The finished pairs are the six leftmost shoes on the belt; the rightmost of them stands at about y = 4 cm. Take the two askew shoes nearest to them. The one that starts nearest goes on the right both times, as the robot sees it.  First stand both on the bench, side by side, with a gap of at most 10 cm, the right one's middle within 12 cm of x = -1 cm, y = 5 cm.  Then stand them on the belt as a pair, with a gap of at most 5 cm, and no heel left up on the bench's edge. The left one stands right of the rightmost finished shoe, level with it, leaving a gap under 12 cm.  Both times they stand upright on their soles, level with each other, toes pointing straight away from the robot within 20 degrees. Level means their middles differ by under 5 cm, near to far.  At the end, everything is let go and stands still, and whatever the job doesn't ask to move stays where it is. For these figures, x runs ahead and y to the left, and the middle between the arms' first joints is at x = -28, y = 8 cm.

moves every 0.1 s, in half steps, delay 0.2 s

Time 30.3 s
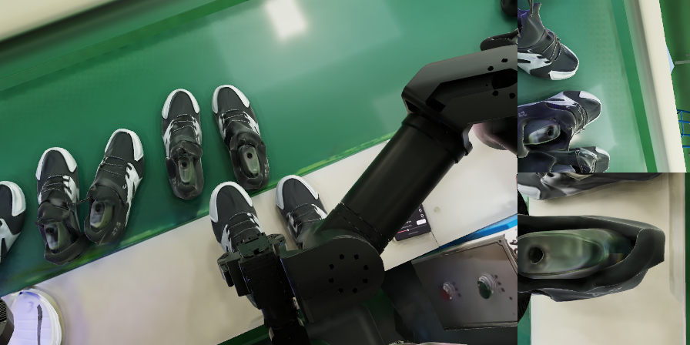C575 R496705270489595528407500463062e569624302 L387695254499555583600501501095e445677145

R496496498
R496496498
R496496500
R497496501
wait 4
R511470531
R520440563
R522424584
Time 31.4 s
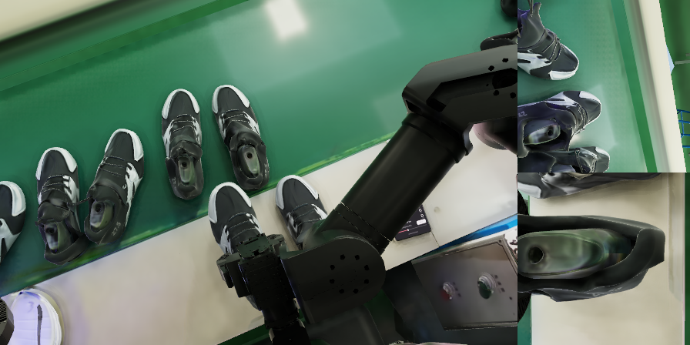C575 R496704270489596527407500462062e571623302 L387695254499555583600501501095e445677145

R522426584
R524428585
R524428585
R524428585
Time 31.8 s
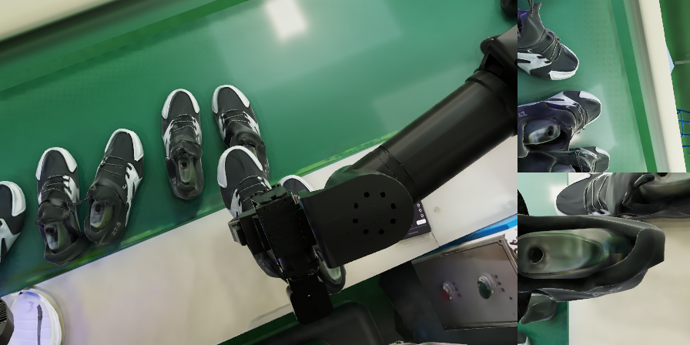C575 R501692283489596527408500462062e584614303 L387695254499555583600501501095e445677145

R525428587
R521438577
R517448562
R508472532
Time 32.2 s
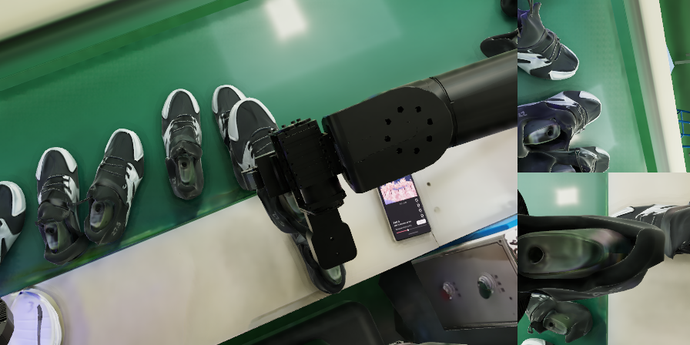C575 R506678300489596527408500462062e596606300 L387695254499555583600501501095e445677145

R503490514
hold
hold
R498508510e499504502
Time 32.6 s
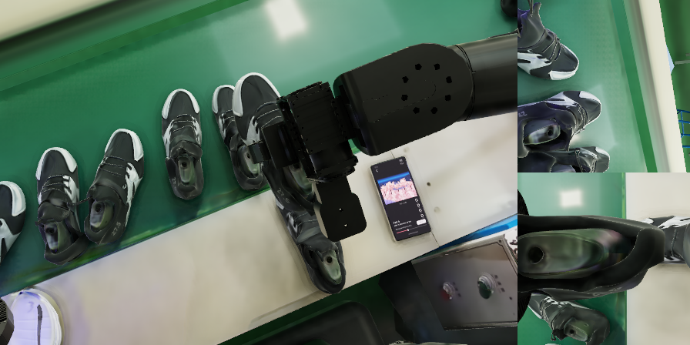C575 R508671308488595528407500462062e599603298 L387695254499555583600501501095e445677145

R489530541500502504490e496514505
R484562578500504509490e491526507
R495594607499504508490e487536510
R515620622e484544511
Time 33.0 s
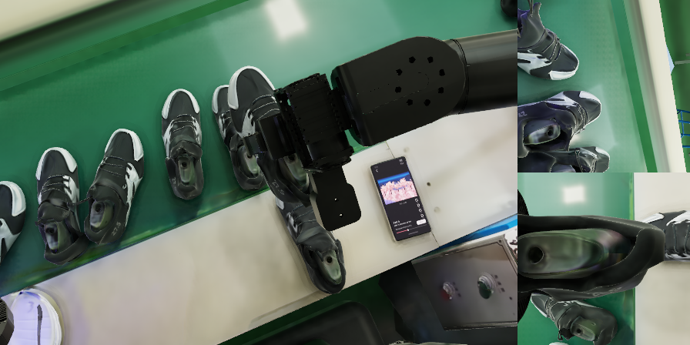C575 R506675314485595529407497463062e599605299 L387695254499555583600501501095e445677145

R543638621e483548510
R568642608500502491490e484548506
R583632586498502488490e487544505
R577606559497502488490e490536502
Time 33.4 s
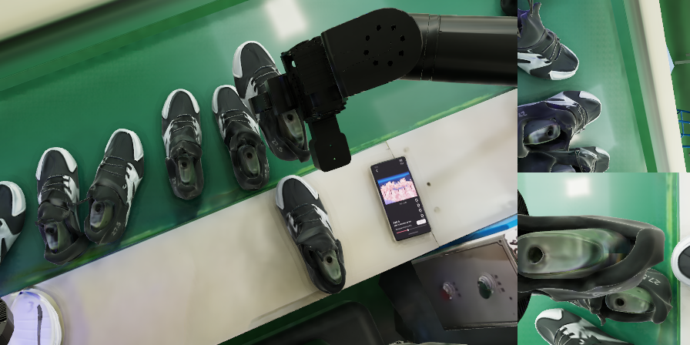C575 R510698338482594529408494462062e596613300 L387695254499555583600501501095e445677145

R556568533498500490490e493522501
R521528511e496508500
R504506502
hold
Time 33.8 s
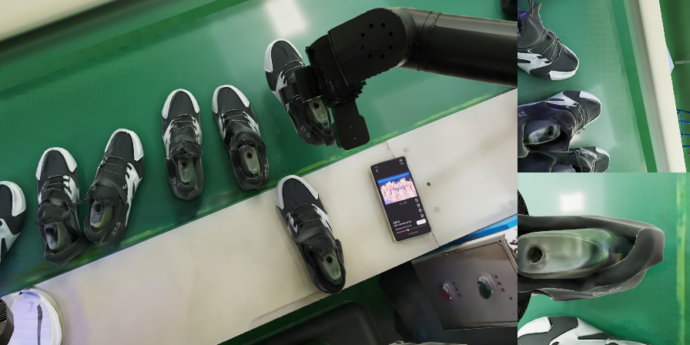C575 R522716348489595528407500463062e595619301 L387695254499555583600501501095e445677145

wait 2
R500512500
R500524500
R501532498
R501532498
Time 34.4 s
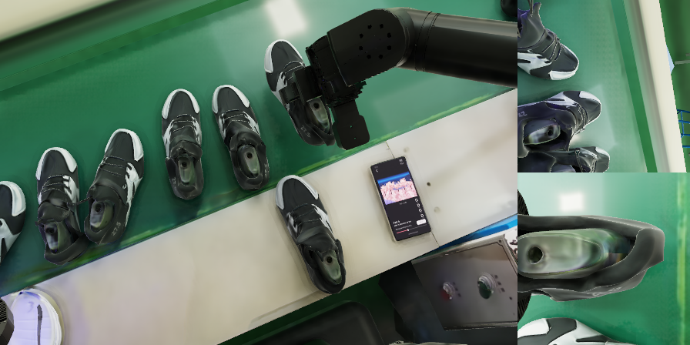C575 R522717349488595528407500462062e594620301 L387695254499555583600501501095e445677145

R501530498
R503530499
R502530501
R502530501
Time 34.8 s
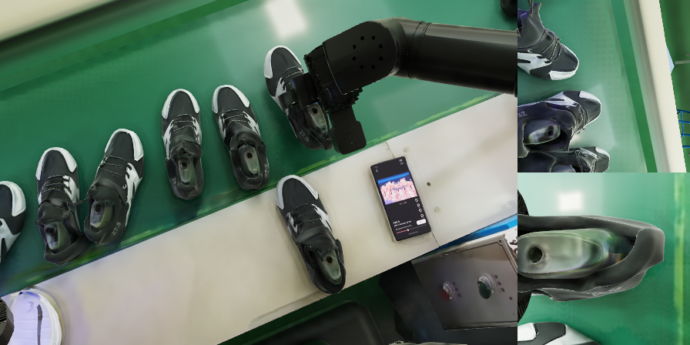C575 R522723348489595528407500462062e593623301 L387695254499555583600501501095e445677145

R500530500
R501530498
R503518499500500500534
R503506499500500500534
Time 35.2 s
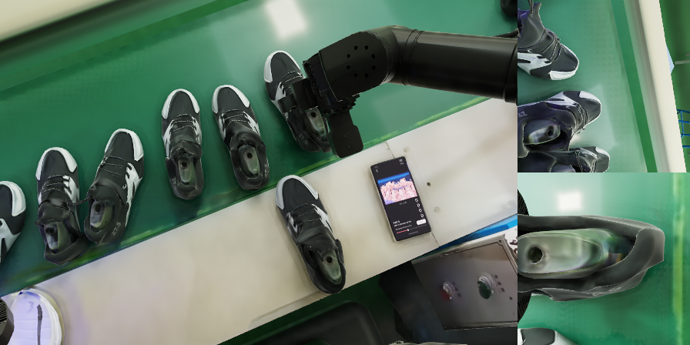C575 R522729349489595528407500462062e591625301 L387695254499555583600501501095e445677145

R502502501500502500530
R503504499498502499515
R503504497498500499505
R502504496
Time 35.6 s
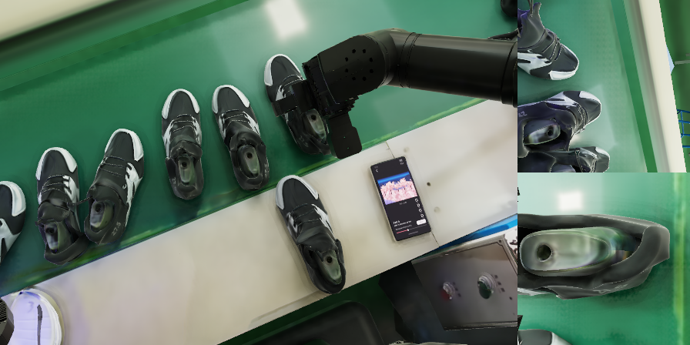C575 R522730349488595528407500463093e591626301 L387695254499555583600501501095e445677145

R502504496
R502504496
R504480491
R507456483
R506426470
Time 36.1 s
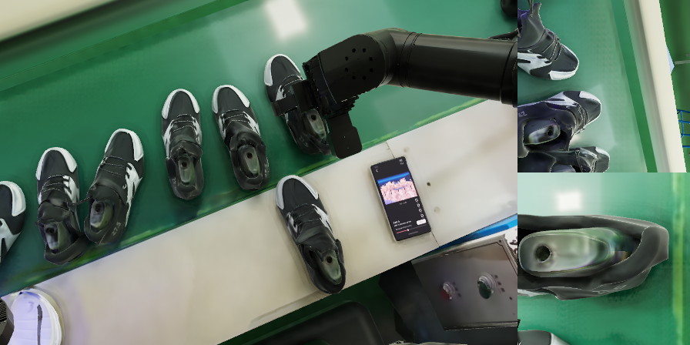C575 R522730348489595528407500462095e591626301 L387695254499555583600501501095e445677145

R506414457
R502428451
R501446448
R499472467
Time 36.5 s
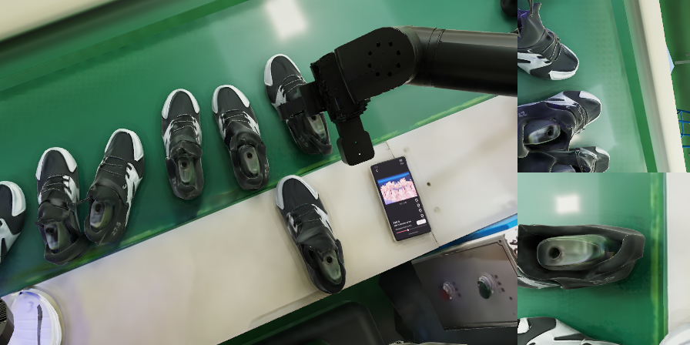C575 R525719342490596527407501463095e599621300 L387695254499555583600501501095e445677145

R495488491
R499496502
hold
R499498502
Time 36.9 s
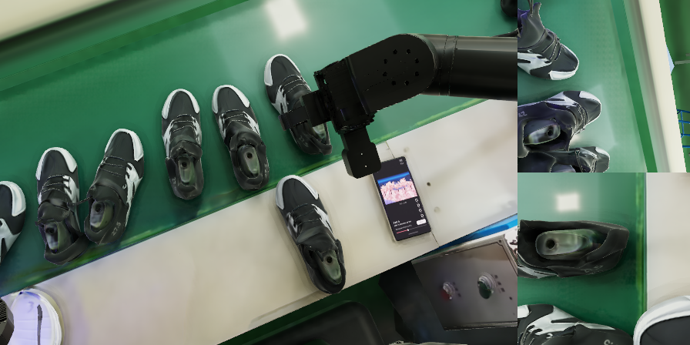C575 R525712335489595527407500462095e604618298 L387695254499555583600501501095e445677145

R498498504
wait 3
R500500496e503500499
R495502481503500499500e505502498
R492504457505498498500e508504497
R489506434503496497500e508506497
R490506413503494497500e511508496
R491500396503494497500e513510495
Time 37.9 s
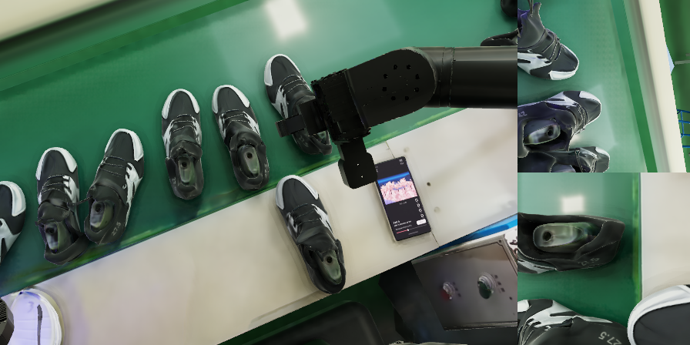C575 R523712331489595531407502463095e605619298 L387695254499555583600501501095e445677145

R496494378503496499500e514512493
R501486372e516510494
R509480364e516510494
R514474367495498502500e514510493
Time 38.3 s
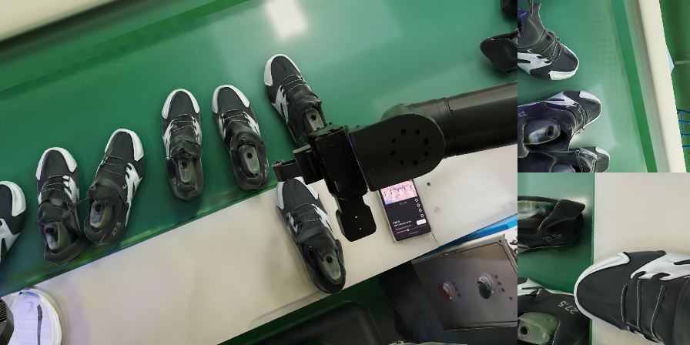C575 R522710311490594534408504462095e607620297 L387695254499555583600501501095e445677145

R521470372492500503500e517510492
R526468385492500503500e514508493
R525472402493500501500e511506494
R523478427493500501500e506506496
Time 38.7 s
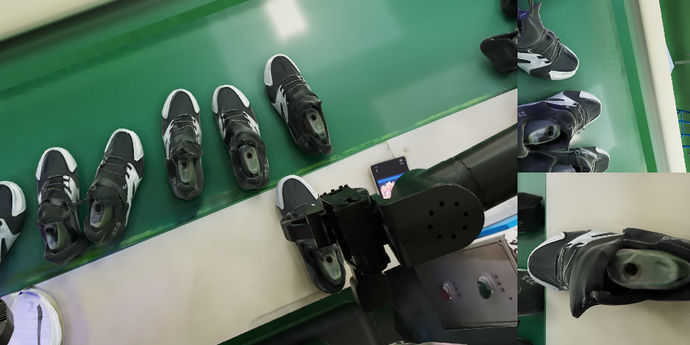C575 R525704286489594532407502462095e610622295 L387695254499555583600501501095e445677145

R514486454494500499500e506504496
R508494482e503502499
R501500494
hold
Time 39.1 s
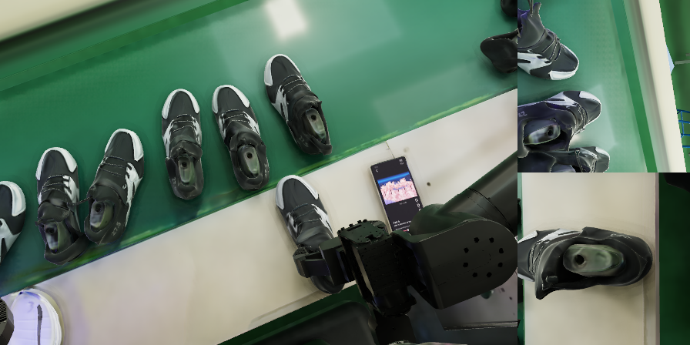C575 R529700274489595528407500463095e611623295 L387695254499555583600501501095e445677145

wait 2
R500512496
R500524496
R502530494
R504530495500502500500
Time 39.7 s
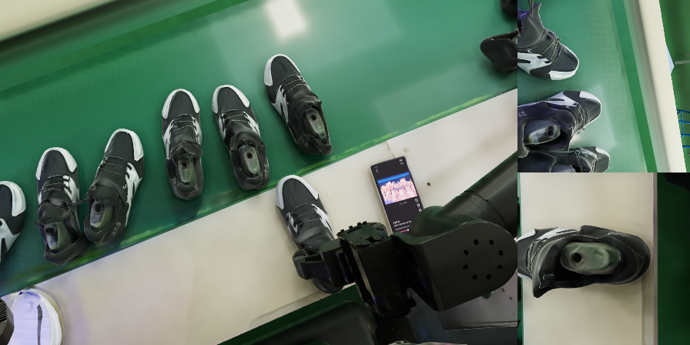C575 R529700273489595528407500463095e611624295 L387695254499555583600501501095e445677145

R504532495
R505532493
R502530494498502499500
R502530494
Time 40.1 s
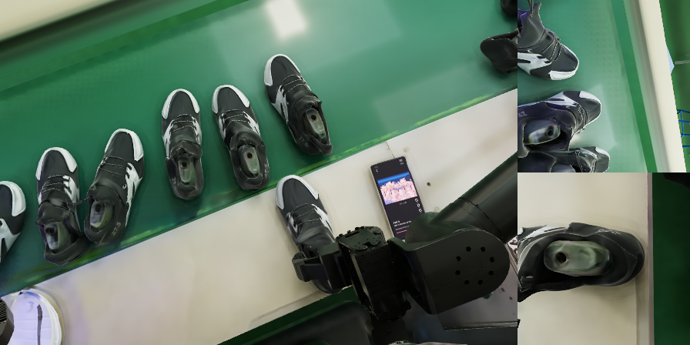C575 R529707272489595528407500464095e610628295 L387695254499555583600501501095e445677145

R503530497
R504532495501502498500
R503532497
R503532497
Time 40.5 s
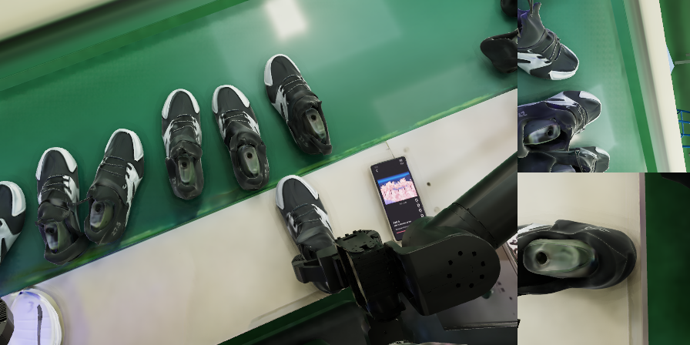C575 R529712272489595528406499465095e609631295 L387695254499555583600501501095e445677145

R501530503
R498530504
R500530504
R500530504
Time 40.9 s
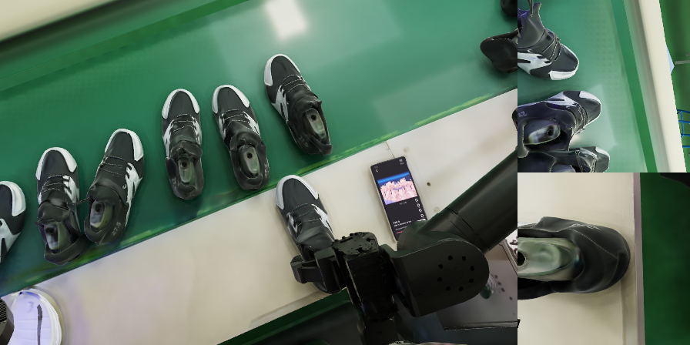C575 R529718272489595529406500465095e608634295 L387695254499555583600501501095e445677145

R500530504
R500530504
R500530504
R500528504
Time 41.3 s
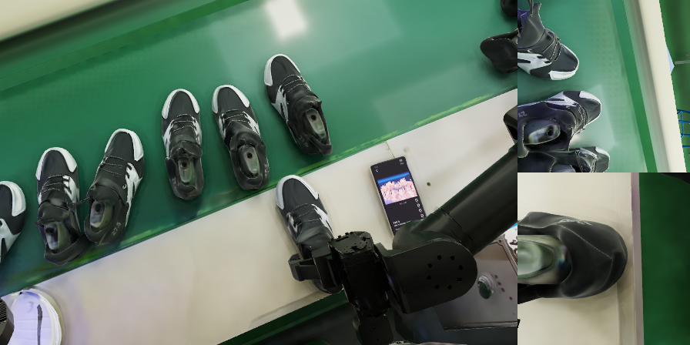C575 R529724273489595529406500465095e606636294 L387695254499555583600501501095e445677145

R500528504
R500530504
R500530504
R500530504
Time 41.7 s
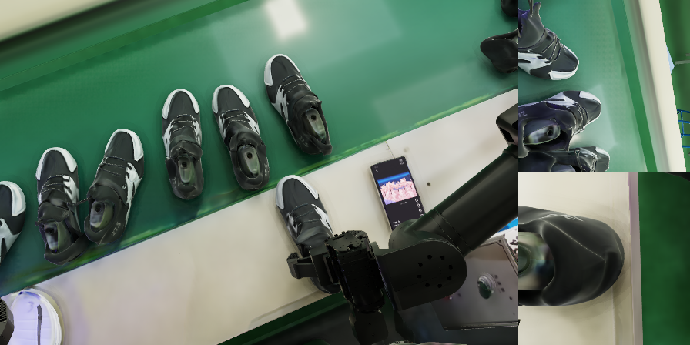C575 R528729274489595529406500465095e605638294 L387695254499555583600501501095e445677145

R501518503500500500460
R502508501500500500460
R500502500500500500460
R502502501500500500460
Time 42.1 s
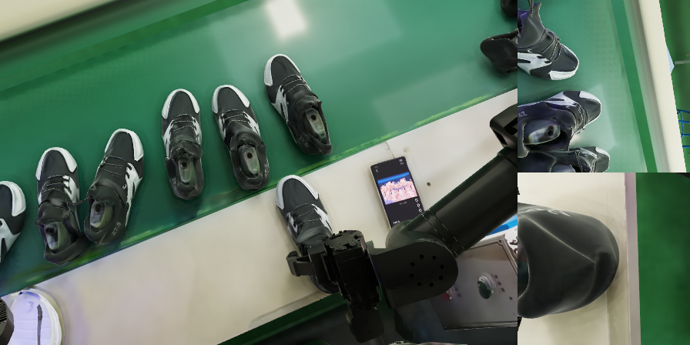C575 R528734274489595528406500465084e604640294 L387695254499555583600501501095e445677145

R502502501500500500460
R502502501500500500460
R504478502
R507456505
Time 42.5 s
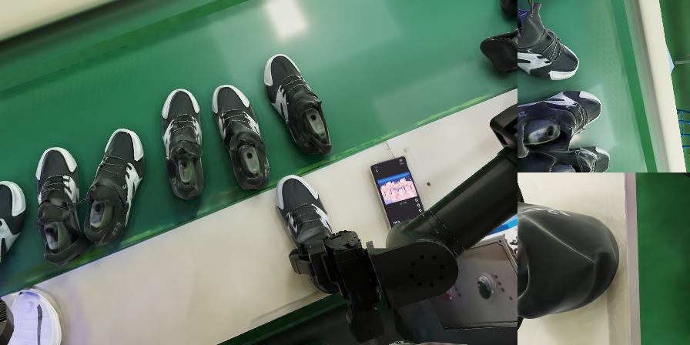C575 R528734274489595528406499465078e605639294 L387695254499555583600501501095e445677145

R515430526
R527416544
R515444537
R498478514
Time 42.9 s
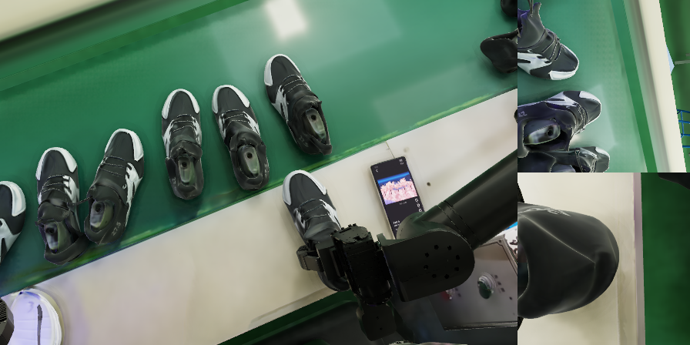C575 R532725277491596527406501465078e610634293 L387695254499555583600501501095e445677145

R496496500
R497496501
R497496501
R497496501
R497496501
R497498501
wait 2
R518468523
R537438545
R543420562
